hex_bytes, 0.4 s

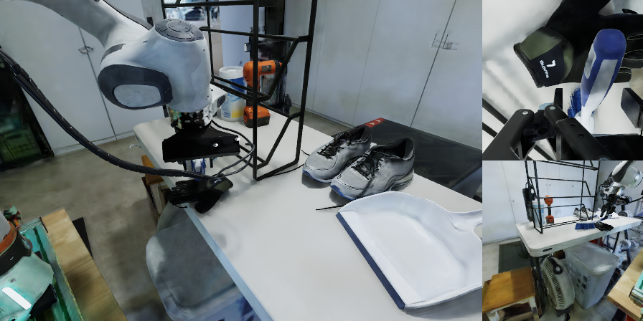R -117 348 545, -7 93 35, -98 0 -18, 62. Camera 440, -1 53 85, 100 2 0

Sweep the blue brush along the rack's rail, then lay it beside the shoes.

8018008458008008004C1
